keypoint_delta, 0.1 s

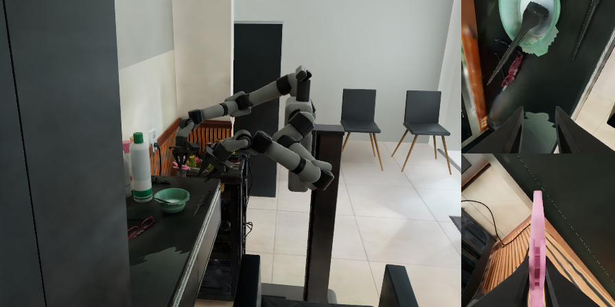R -222 680 1696, -2 96 -28, -73 -20 -65, 12. L -95 552 1278, -61 79 -5, 79 61 5, 29. Camera 891, 0 34 94, 100 0 0

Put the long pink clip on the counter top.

R525478409487501508501501508 L500500500503502500496497499
